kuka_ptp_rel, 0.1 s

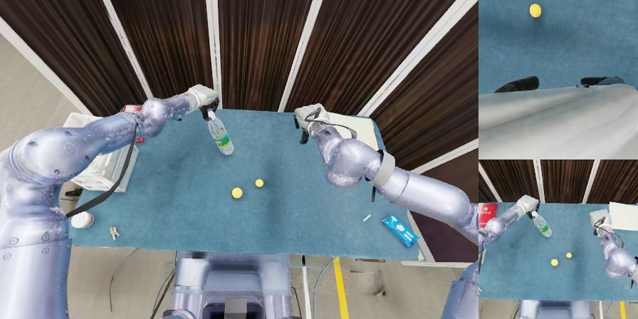R joints 61 -68 51 -95 31 59 -117, 533 -180 278, -1 3 -100, 99 14 -1, 54, tips -3 88 122, -14 132 142, -18 79 85, -37 77 79, -49 76 65. L joints -90 -74 0 -51 -22 1 64, 618 135 233, -11 -39 -91, 97 -22 -2, 29, tips 11 91 114, 32 118 140, 28 79 84, 40 80 69, 58 77 63. Camera 150 15 794, 46 0 -89, 8 -100 4

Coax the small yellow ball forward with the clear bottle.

R: GRIP(59.7)
L: PTP_REL {A1 -0.74, A2 0.00, A3 -0.69, A4 -1.99, A5 2.26, A6 2.38, A7 1.77}
L: GRIP(0.0)
